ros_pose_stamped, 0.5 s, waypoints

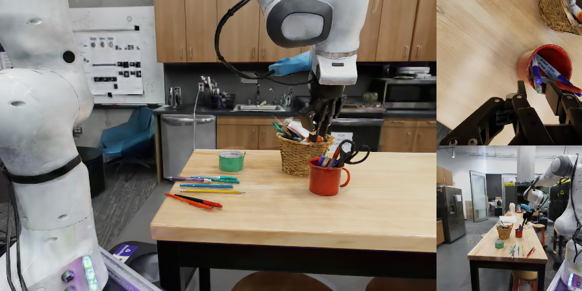R 486 -274 172, 33 21 -92, 92 -31 25, 26. Camera -199 -513 337, 76 60 -27, 62 -79 -1
pose: {position: {x: 0.4859, y: -0.2744, z: 0.1723}, orientation: {x: 0.786, y: 0.587, z: 0.196, w: 0.015}}
gripper: {position: 0.0264}

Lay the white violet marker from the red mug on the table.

pose: {position: {x: 0.5024, y: -0.2910, z: 0.1652}, orientation: {x: 0.796, y: 0.576, z: 0.187, w: 0.018}}
gripper: {position: 0.0256}
